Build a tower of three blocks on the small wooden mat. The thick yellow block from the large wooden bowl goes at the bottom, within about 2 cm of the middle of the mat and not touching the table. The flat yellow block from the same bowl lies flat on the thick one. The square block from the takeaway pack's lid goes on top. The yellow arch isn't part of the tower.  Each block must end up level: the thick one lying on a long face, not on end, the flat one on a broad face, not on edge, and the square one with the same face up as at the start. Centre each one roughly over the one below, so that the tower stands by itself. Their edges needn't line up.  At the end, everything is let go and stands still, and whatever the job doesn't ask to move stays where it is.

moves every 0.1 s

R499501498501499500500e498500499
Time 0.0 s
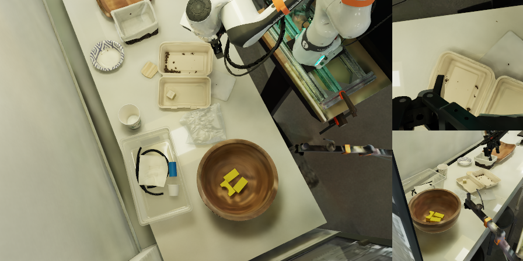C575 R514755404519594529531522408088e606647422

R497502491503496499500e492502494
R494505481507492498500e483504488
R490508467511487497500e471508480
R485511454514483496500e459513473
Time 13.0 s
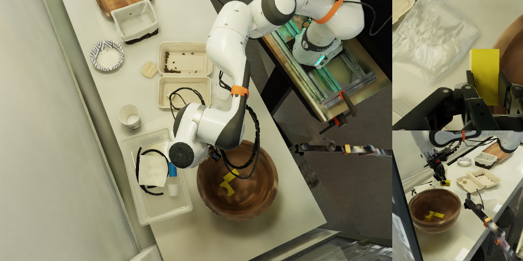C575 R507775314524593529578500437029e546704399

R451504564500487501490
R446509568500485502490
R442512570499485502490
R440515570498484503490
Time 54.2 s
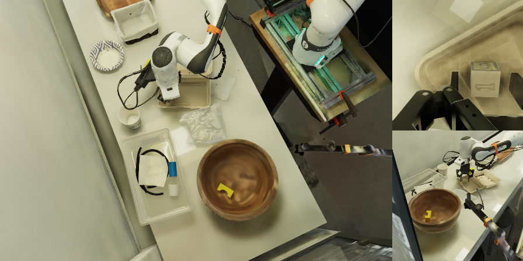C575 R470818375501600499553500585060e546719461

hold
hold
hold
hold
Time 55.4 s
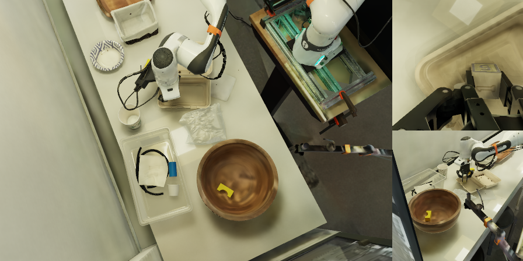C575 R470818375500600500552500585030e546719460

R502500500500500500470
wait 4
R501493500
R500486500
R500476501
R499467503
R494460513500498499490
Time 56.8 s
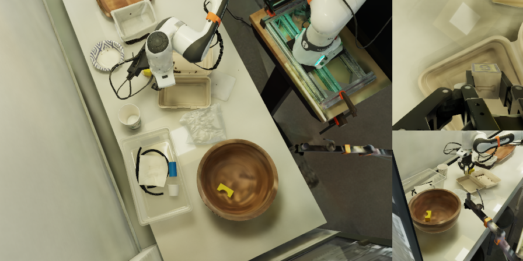C575 R462803385496600502548500588030e549713464

R467472551499488496490
R471472543498489495490
R475472536498490495490
R479478529498490495490
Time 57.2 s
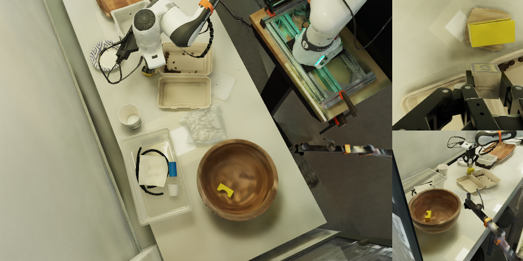C575 R452796399496600502540500592030e551711466

R481484525498490495490
R485493521498490495490
R487500517498491494490
R493502510498493494490
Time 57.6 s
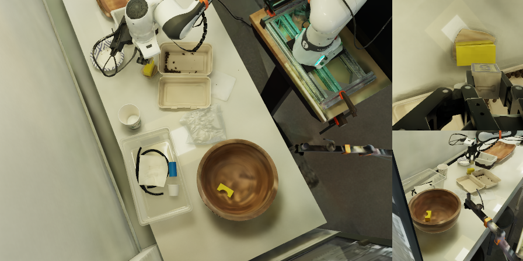C575 R447793407496600503533499594030e551711466

R497504503497495494490
R500504498497496495490
R501504496497497495490
R502504496497497495490
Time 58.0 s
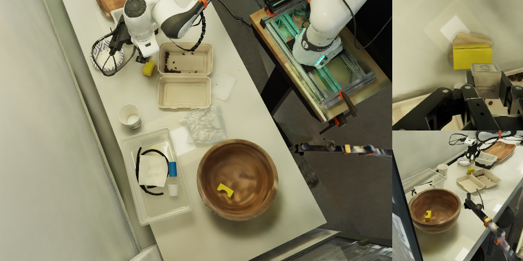C575 R446793407496600503532499595030e550711466

R502504496497498495490
R501504497497498495490
R499503498497499497490
R499502499
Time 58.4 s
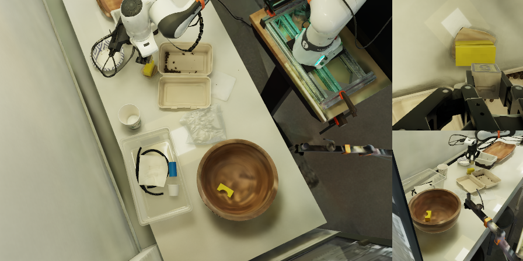C575 R446794407500600500530500595030e549712465

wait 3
R501498500
R501498500
R501498500
R501498500
R501498500
hold
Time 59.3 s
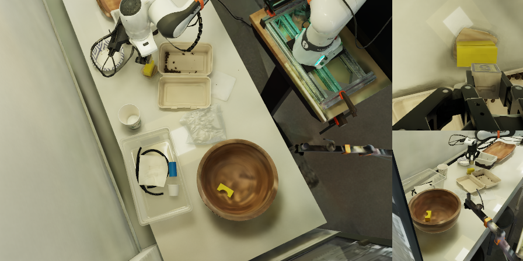C575 R446794406500600499530501595030e549713465

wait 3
R500506502
R498512503
R498517503
R497521503
R496521502
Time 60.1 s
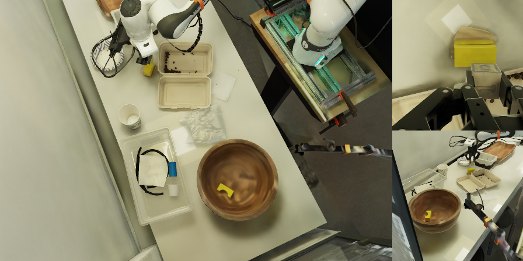C575 R447797407502600500530500595030e549714465

R494520501
R492518500
R490516500501499503490
R489515500501499503490
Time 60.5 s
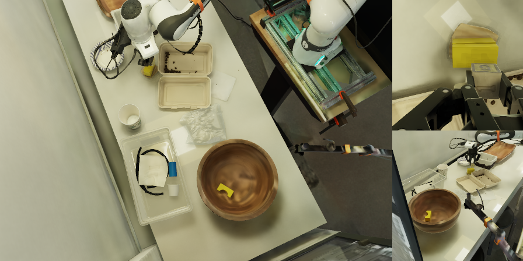C575 R448801407504600499530500595030e549716465

R489515500501499504490
R488514500501499504490
R488514500501499504490
R488513500501499504490
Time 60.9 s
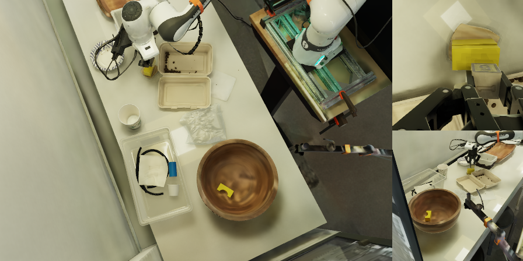C575 R448803407504600499530500595030e549717465

R488512500501499504490
R488510500501500504490
R488508500501500504490
R488507500501500504490
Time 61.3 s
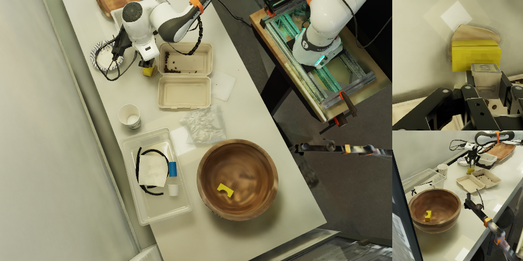C575 R448804407504600499530500595030e549717465

R488507500501500504490
R488507500501500504490
R491507499
R494505499
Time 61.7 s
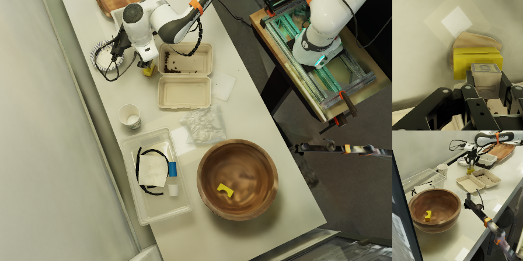C575 R446805407501600500530500595030e548718464

R497502499
hold
hold
hold
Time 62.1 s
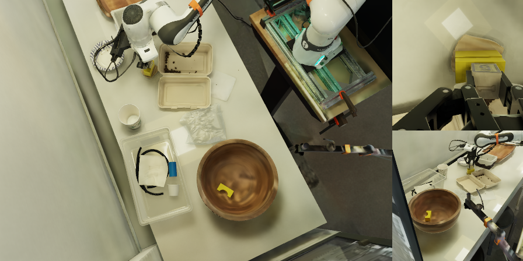C575 R445806407500600500530500595030e548718464

R501499500500500499527
R501499500500500499527
R501499500500500499527
R501499500500500499520
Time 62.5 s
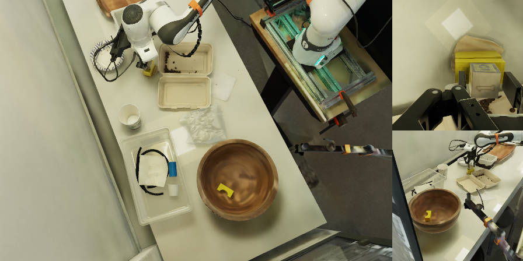C575 R445806407500600500530500595050e548718464

R502499500500500499511
R502499500
R502499500
R502499500
R502499500
R502499500
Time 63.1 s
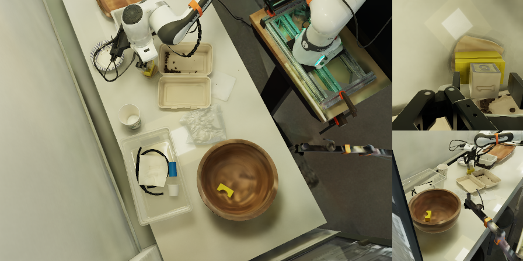C575 R445806407500600500530500595057e548718464

R502499500
hold
hold
R501496499
R501492499
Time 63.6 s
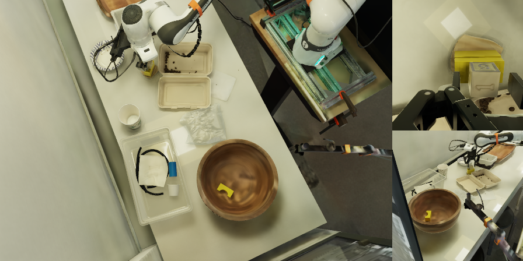C575 R445805407501600500530500595057e548718464

R501488499
R501485500
R501482501
R501479503
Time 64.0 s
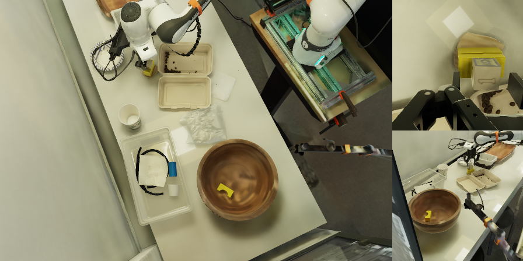C575 R445802406501600499530501595057e548717464

R502473504
R503469505
R506463506
R509459507
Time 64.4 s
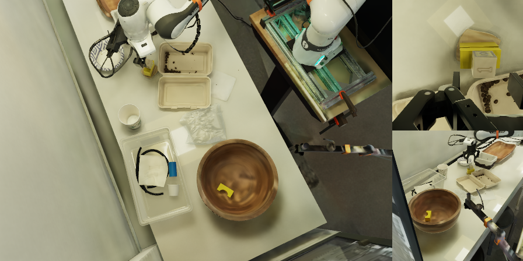C575 R445793405501600499531501595057e548714463

R512458508
R515459508
R514472508
R512485508
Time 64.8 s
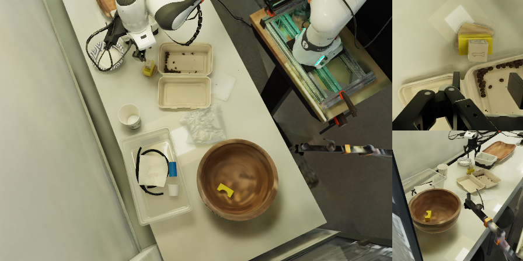C575 R447782406501600498530501595057e550709464

R509496507
R508501506
R507501506
R506501506
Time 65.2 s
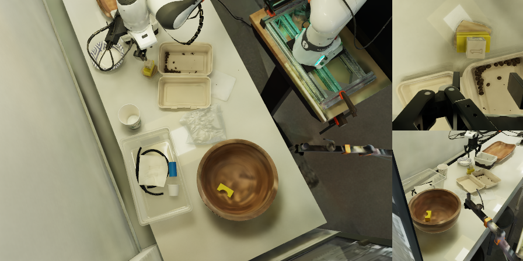C575 R448781406501600499530501595057e551708465

R505500506
R503499504
R501498502
R499498499
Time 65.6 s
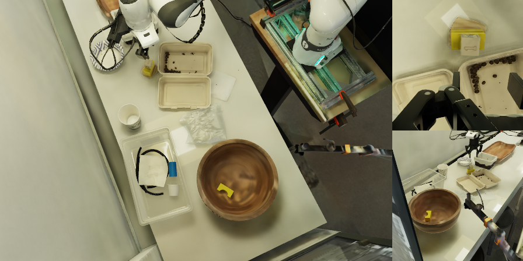C575 R450781408502600500529500596057e552707467

R498499498
R497500498
R497501499
R498502499
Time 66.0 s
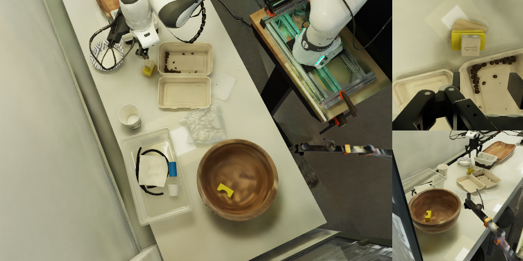C575 R449781408501600500530500596057e552707467

R498501499
hold
hold
hold
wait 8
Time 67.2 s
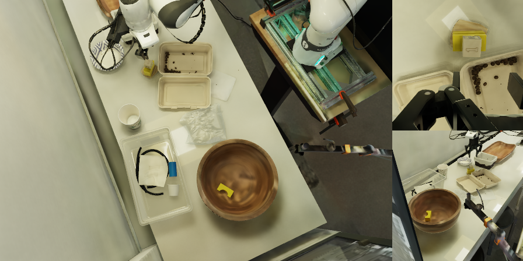C575 R449781407500600500530500595057e552707466

hold
hold
hold
hold
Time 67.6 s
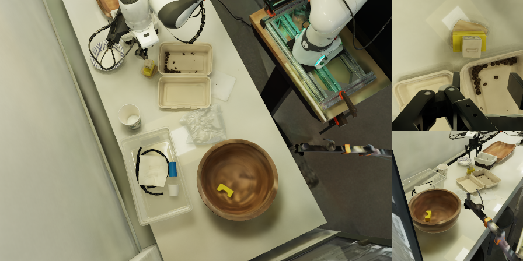C575 R449781407500600500530500595057e552707466

done
